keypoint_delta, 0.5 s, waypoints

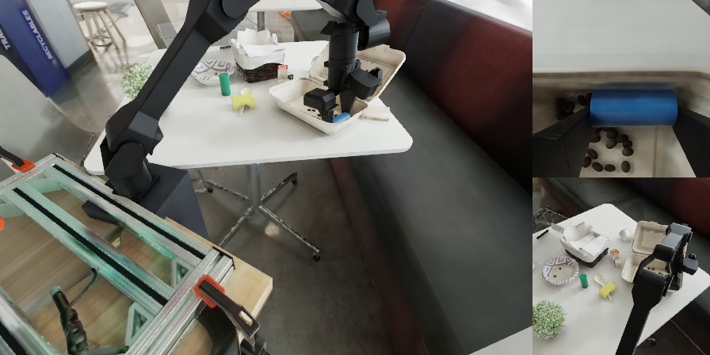R 169 349 559, 9 99 -10, -76 0 -65, 55. Camera 376, -1 70 71, 100 2 0

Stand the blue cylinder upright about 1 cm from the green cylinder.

R446440506482497486546501538
